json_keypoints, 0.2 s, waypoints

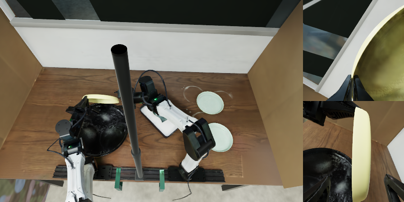R 296 122 282, 5 96 -27, 91 7 42, 68. L 274 261 317, 98 -17 14, 3 -54 -84, 3. Camera -168 -39 987, 55 -1 -84, 2 -100 3
{"right": {"points": [289.3, 7.0, 314.3, 256.2, 119.3, 263.3, 335.5, 125.2, 300.0]}, "left": {"points": [157.3, 281.5, 300.0, 274.6, 254.9, 307.0, 274.0, 267.4, 326.5]}}

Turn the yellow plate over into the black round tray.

{"right": {"points": [291.7, 12.9, 313.2, 261.9, 126.3, 262.5, 341.5, 129.7, 299.0]}, "left": {"points": [157.4, 281.4, 300.8, 275.0, 256.4, 308.6, 274.5, 267.3, 325.4]}}
